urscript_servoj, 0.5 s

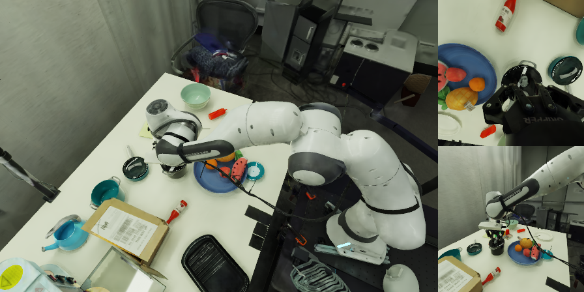R joints 9 44 -5 -76 3 123 72, 750 76 107, 4 0 -100, 93 38 4, 40. Camera 349 433 955, 25 -51 -83, -90 -44 0
servoj([0.1655, 0.7667, -0.0889, -1.3246, 0.0578, 2.1402, 1.2625])
rq_move(139)

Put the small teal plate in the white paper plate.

servoj([0.1298, 0.5354, -0.0775, -1.6222, 0.0803, 2.2699, 1.1117])
rq_move(191)
